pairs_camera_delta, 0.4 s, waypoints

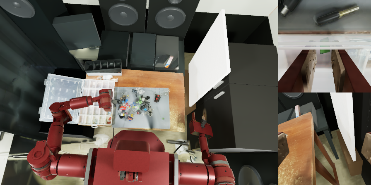R 402 161 1221, 6 -76 65, 92 28 25, 74. L -212 87 1328, -1 32 95, -3 95 -32, 14. Camera 1311, 1 -32 -95

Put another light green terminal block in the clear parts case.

R: position x=-1 y=+1 z=+0 rotation rx=-0.1 ry=+0.0 rz=+0.0 | L: position x=+0 y=-11 z=-33 rotation rx=+0.0 ry=+0.0 rz=+0.7 grip=-2
